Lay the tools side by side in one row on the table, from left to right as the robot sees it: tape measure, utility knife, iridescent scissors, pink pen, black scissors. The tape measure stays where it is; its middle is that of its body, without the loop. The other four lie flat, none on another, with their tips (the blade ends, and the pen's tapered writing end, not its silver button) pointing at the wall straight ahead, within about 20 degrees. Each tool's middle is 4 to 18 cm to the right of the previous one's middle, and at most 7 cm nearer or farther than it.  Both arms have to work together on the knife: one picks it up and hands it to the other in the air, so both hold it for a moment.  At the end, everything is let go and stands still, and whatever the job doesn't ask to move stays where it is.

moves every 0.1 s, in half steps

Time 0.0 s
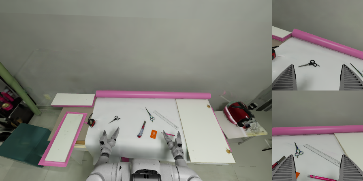C549 R582767369502536593600503497119e558727207 L453767372503535594595469509118e464728209

L500506508493508501460
L499514518486516503460
L507512533480524503460e418620591
L509512540476528504468e399644642
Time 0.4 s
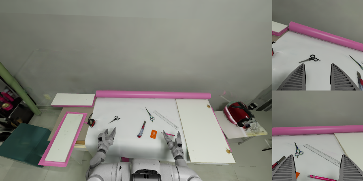C549 R582767369502536593600503497119e558727207 L451771374510544589595471504067e457739216

L509512545476532510476
L506510548476532510495e287546661
L493518547472532514500e250468649
L485526544466536517500e243420659
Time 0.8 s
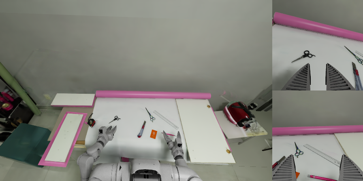C549 R582767369502536593600503497119e558727207 L456774381525556579595472490041e428750241

L473530547462540521500e245376681
L463528551459540527500e266336693
L456524555461538528500e311310696
L455520560465534530500e366300686
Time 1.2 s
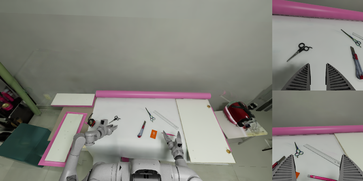C549 R582767369502536593600503497119e558727207 L456781387535574557593477472041e397731268

L458518560469532528500e416300673
L462512558473528527500e461308656
L462500561480524526500
L468486569486522523500
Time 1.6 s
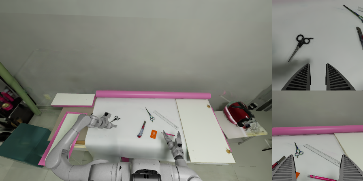C549 R582767369502536593600503497119e558727207 L453790392532589532589483458041e389701297

L473482575487526524500e527428643
L482486575483530526500e542402660
L480486579479534530500e560374675
L473486586479536535500e588350686
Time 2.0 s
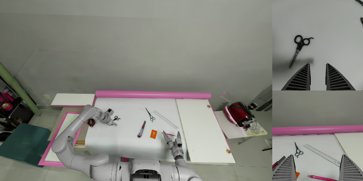C549 R582767369502536593600503497119e558727207 L454794396530593521585484450041e392696314

L464486591478540543500e618346693
L451486595476542550500e648350692
L439472586483534545500e631364649
L434464587489530545500e639376627
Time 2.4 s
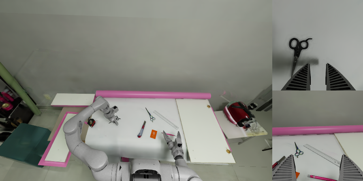C549 R582767369502536593600503497119e558727207 L455800401520598503577486437041e405684337

L447458585493524538500e635400597
L482462578497520525500e616436567
L509478548500512511500
L509496525499510507500
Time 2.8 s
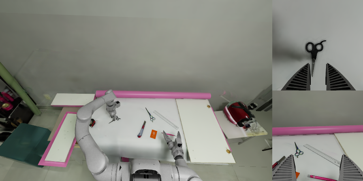C549 R582767369502536593600503497119e558727207 L448796412501600496570497429041e426671351

L500504517497508508500
L503504517497508508500e558486521
L504504516497508508500e559486520
L509498523500508506500
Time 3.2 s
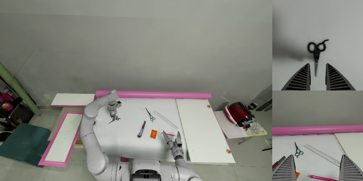C549 R582767369502536593600503497119e558727207 L447798415494600493566499425041e437670355

L507500518497506506500
L500504511497504506500e542498511
L504502507
L506496508
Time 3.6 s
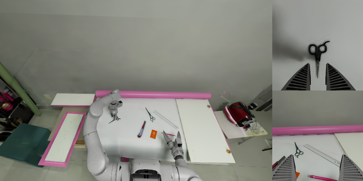C549 R582767369502536593600503497119e558727207 L448798416491599491564499423041e443670357

L503498506
hold
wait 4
L500516500
L500528500
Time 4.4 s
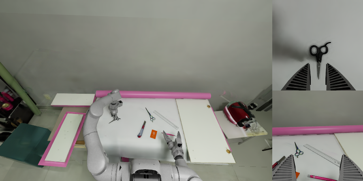C549 R582767369502536593600503497119e558727207 L447800417491599492564500423041e444670357

L501532499
L504526499
L503516500
L503512500
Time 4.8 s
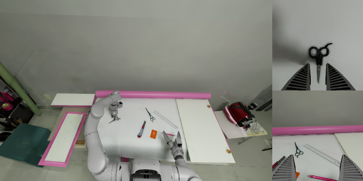C549 R582767369502536593600503497119e558727207 L448804417491599492564500423041e445673358

L501514499
L501514499e513500501
L501514499e514498503
L501506507
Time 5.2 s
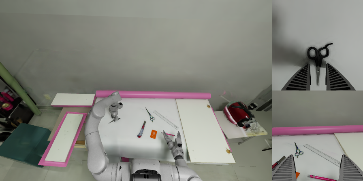C549 R582767369502536593600503497119e558727207 L448807416491599491564499423041e446674359

L504504504
L500506500
L501508499
L501506499
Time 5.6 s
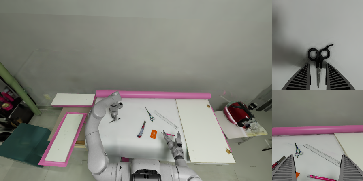C549 R582767369502536593600503497119e558727207 L448807417491599492564500423041e447675359

L501504499
hold
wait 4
L500500500500500500460
L500500500500500500460
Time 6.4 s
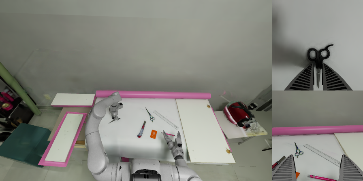C549 R582767369502536593600503497119e558727207 L448808417491599492564500423018e447675359

L500500500500500500479
L500500500500500500488
L500500500500500500488
L500500500500500500488
L500480500
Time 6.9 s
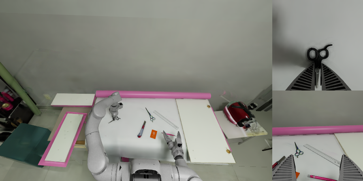C549 R582767369502536593600503497119e558727207 L448808417491599492564500423014e447675359

L500460500
L499436499
L494426497
L493450499
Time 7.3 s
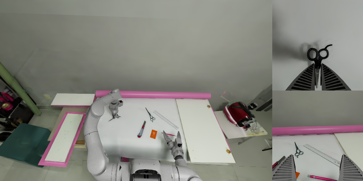C549 R582767369502536593600503497119e558727207 L449798417492599492564499423014e446668357

L492480500
L490496496
L490498496
L492498497
L493498496
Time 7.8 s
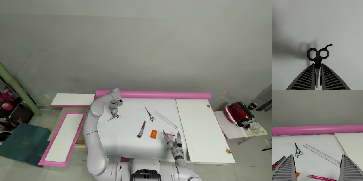C549 R582767369502536593600503497119e558727207 L449796417492599492564499423014e445667357

L494498497
hold
hold
hold
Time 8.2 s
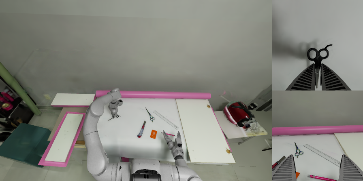C549 R582767369502536593600503497119e559727208 L448795417491599492564500423014e445666357

hold
R501504501494494500460 L511500500500512500490
R501510504489488500460 L523500503500524500490
R500510508484482499460 L541500507500534497490
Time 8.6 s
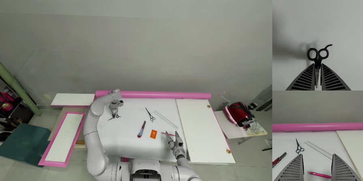C549 R583770369497542591600503503072e562733211 L450795417489599493556500417014e446665357

R499510510483480500466 L550500507500540497490
R500508511482478499474 L552500507500542497490
R499508513483478497494e596594593 L552498507500542497490
R499506516483478494500e612578603 L552498507501542499490
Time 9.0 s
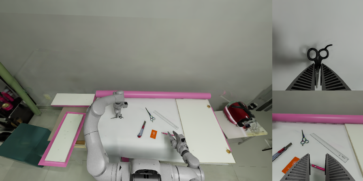C549 R583773370484554583599503517041e577749226 L458795418488599496531500405013e449663356

R500510514482476493500 L554500505501542499490
R503510514482476493500 L552500504499542499490
R506508514482476493500 L552500504499542499490
R507510513483476492500 L552500504500542497490
